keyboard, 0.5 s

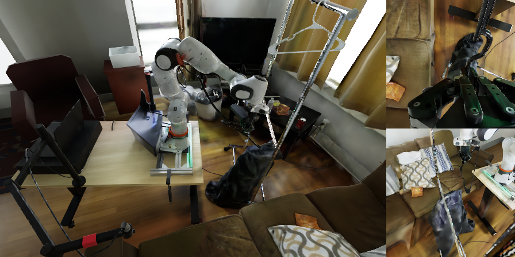R 307 769 806, -8 99 -10, -33 7 94, 6. Camera 1342, 0 67 74, 100 0 0

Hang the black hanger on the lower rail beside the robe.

> d12 r9 w56 k8 q2 x6
